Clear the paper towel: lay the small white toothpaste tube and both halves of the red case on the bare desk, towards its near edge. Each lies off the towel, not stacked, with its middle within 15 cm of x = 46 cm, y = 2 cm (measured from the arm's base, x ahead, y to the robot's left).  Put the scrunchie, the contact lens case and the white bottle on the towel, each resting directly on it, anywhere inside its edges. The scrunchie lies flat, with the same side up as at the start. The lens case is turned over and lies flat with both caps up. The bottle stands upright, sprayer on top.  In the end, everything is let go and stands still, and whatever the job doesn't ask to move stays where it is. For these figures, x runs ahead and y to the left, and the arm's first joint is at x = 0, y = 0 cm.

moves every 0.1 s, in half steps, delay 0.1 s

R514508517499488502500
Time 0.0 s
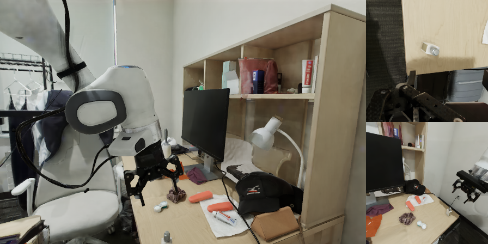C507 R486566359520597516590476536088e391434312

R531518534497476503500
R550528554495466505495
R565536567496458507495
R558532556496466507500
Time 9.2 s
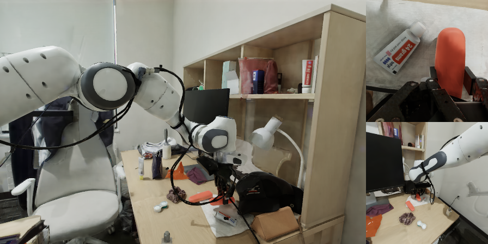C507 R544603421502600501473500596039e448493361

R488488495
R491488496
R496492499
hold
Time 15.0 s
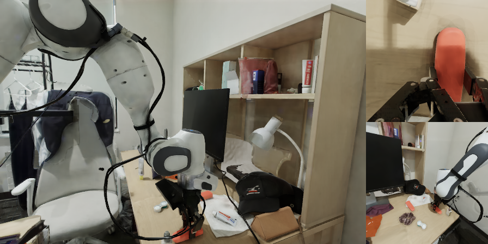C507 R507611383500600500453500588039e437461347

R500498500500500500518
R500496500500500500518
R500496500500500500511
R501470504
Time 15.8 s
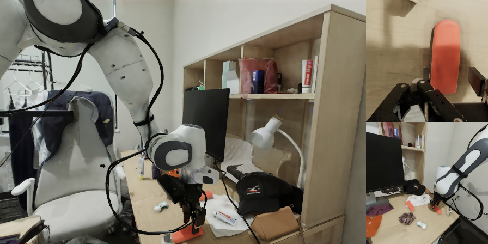C507 R509605386501600500453500588057e435459346

R518448601
R519478600
R515500572
R521514571497500505500
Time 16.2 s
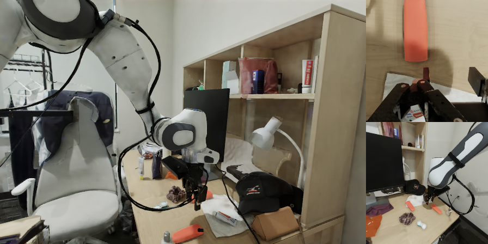C507 R511595400502600502453499588057e432458348

R524520576495498505500
R529518590495498505500
R524516576
R524516583
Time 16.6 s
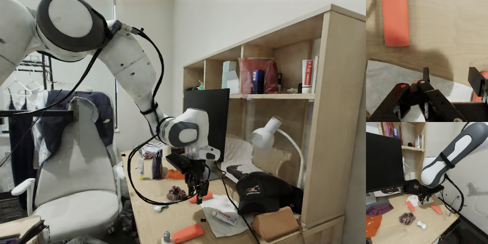C507 R514595410501600502453499588057e434463352

R525516587
R528516592
R523516581
R521516573
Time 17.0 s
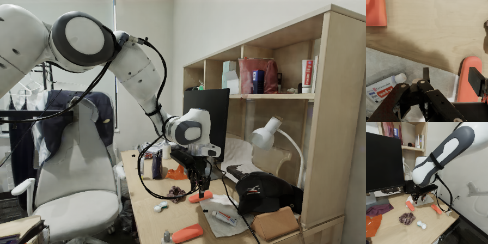C507 R517596421501600502452499588057e437469357

R519516563
R518514557
R514514552
R511512547
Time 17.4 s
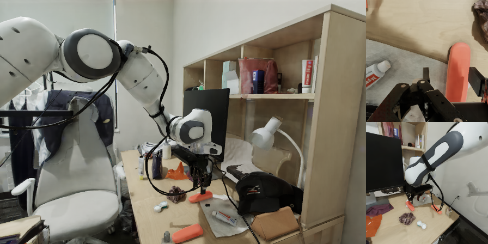C507 R520597429500600502453499588057e439475361

R507512539
R504512536496498501500
R503510532
R501510531
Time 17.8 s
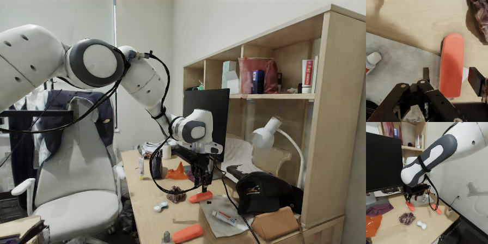C507 R521597434501600502453499588057e440479363

R501510531495498503500
R500508525495498503500
R499508521495498503500
R495510515
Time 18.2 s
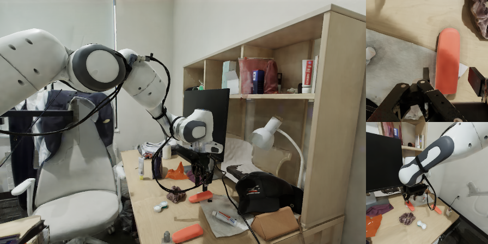C507 R522597436501600502452499588057e440481364

R495508514
R493508512
R492508510
R494506510
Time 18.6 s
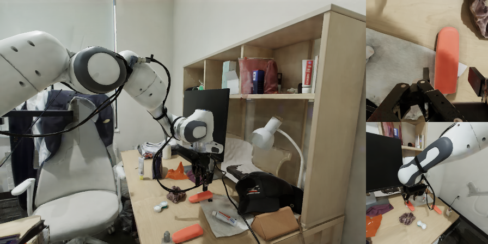C507 R522598437500600501452499588057e440482364

R497506507
R502504501
R505500497
R505498495
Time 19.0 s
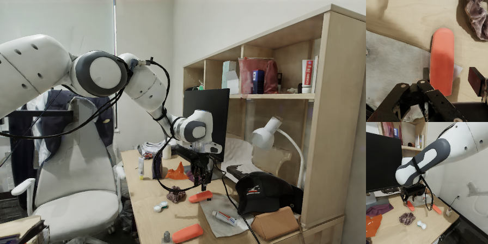C507 R521599439499600500452500587057e440484365

R501498496
hold
hold
hold
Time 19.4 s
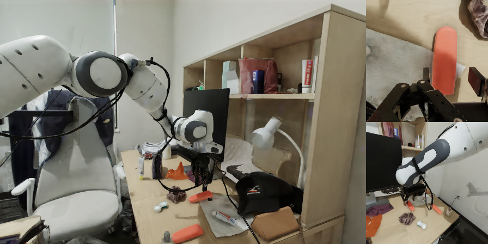C507 R522599438499600499452500588057e440484366

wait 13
R500516500
R499530502
R500542502
R503540505501502498500
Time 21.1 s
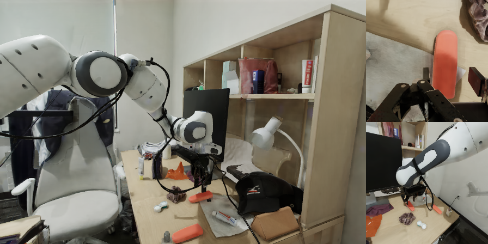C507 R521600437499600499452501588057e440484366

R507542511
R509540512
R511538512
R511536512
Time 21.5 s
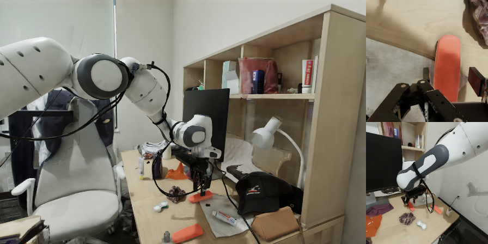C507 R520605437498600498452501588057e441486366

R511528514
R513528513
R513528513
R514530515
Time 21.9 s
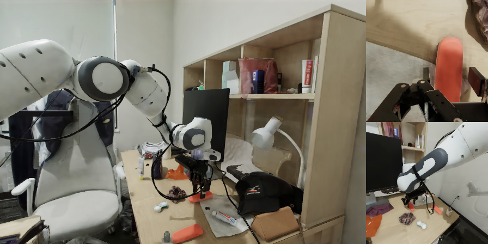C507 R520607436498600498452501588057e441487366

R514526515
R514522515
R516518515
R516516517
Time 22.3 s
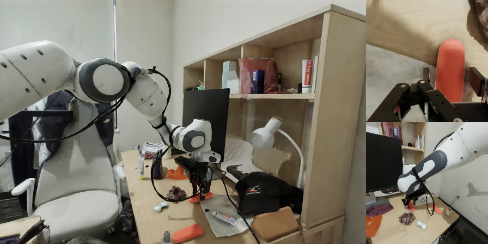C507 R520608436498600498452501588057e441488367

R516514517
R516514517
R514514515
R511512512
